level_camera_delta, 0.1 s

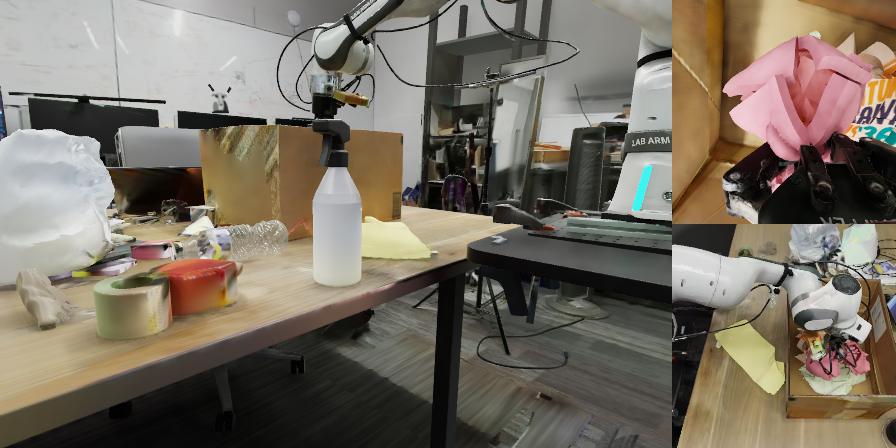R -39 6 1165, -6 100 5, -53 1 -84, 17. Camera 199, 0 18 98, 100 0 0

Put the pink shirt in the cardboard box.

R501549505499500500483
